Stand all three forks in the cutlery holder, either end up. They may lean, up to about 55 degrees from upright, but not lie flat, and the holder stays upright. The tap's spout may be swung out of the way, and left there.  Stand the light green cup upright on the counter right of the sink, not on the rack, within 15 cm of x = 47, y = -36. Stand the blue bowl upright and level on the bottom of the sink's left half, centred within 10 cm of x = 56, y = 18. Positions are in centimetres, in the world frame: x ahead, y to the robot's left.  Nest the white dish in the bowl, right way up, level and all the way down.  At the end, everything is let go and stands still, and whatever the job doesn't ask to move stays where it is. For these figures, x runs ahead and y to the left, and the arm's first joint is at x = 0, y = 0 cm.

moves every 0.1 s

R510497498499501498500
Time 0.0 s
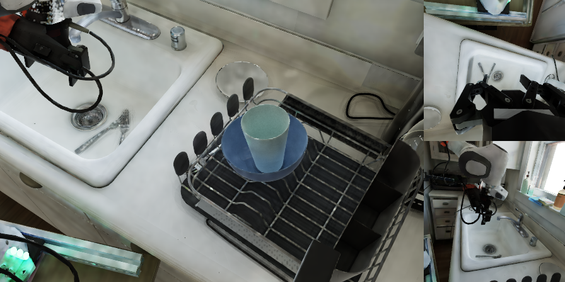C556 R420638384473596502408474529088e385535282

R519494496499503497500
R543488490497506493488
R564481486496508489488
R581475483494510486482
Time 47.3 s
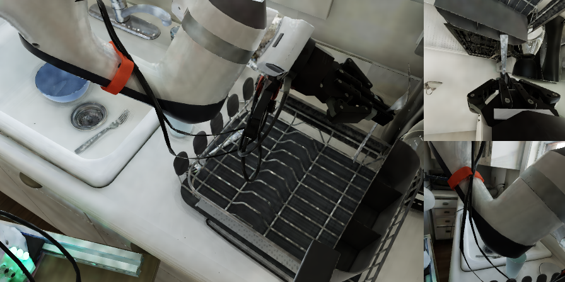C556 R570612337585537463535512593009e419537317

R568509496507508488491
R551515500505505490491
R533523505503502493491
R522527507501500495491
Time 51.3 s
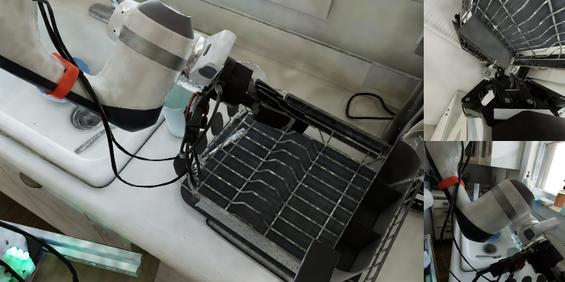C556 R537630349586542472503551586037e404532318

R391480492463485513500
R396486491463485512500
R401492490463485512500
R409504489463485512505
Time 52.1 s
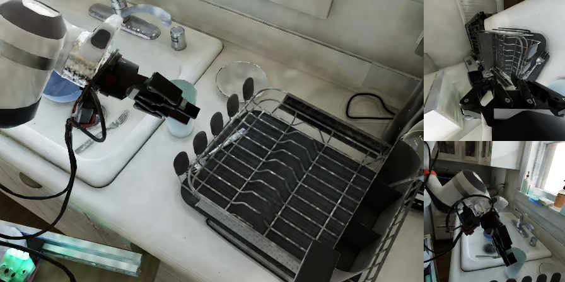C556 R491636354585547477460587531044e370532307

R455566491463485512500
R464573492464486512500
R471577495465485512500
R479570497469487510500
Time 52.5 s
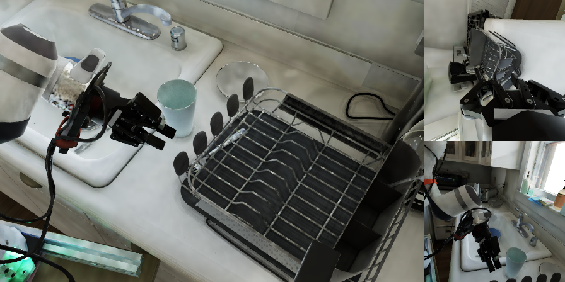C556 R479655354583550476448585496044e378531313

R483563498472489509500
R490547500478492506500
R494533502483493504500
R499519501488496502500
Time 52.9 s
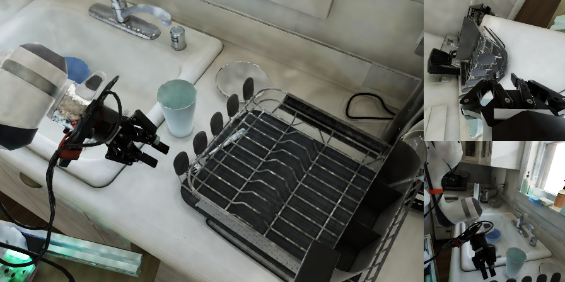C556 R475670354581552474442578477044e393531323

R501508499491497500500
R502500497493498499500
R502497496494499498500
R502495495495499498500
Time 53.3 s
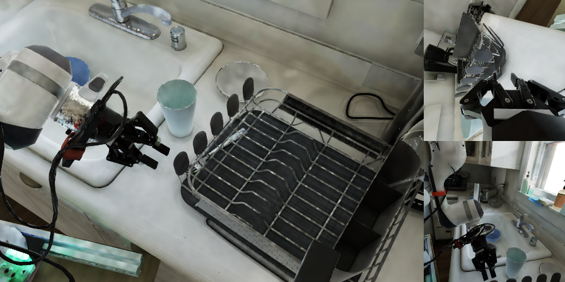C556 R475672355581553473442577474044e396532325

R502495495495499497500
R501497496496500498500
R499499496
R499500496
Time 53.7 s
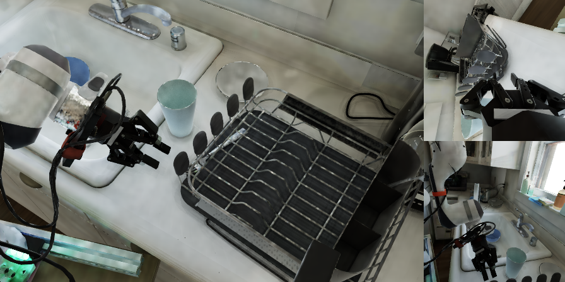C556 R475671355582550473444577471044e396532325

R499501496
R499500497
R499500497
R499500497
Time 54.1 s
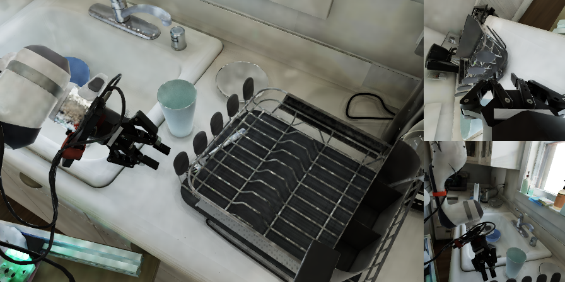C556 R475671354582550472443577471044e397532325

R499500498
hold
hold
hold
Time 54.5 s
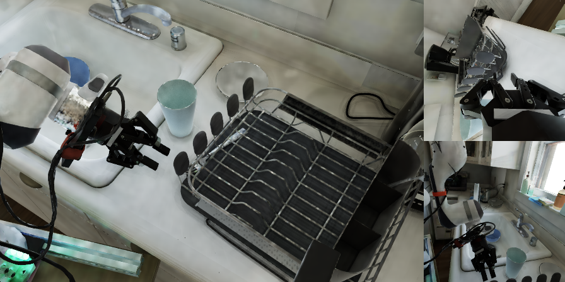C556 R475671354582550472443577471044e397532325

hold
R506503498500499500489
R512506496500499500489
R518510494500499500481
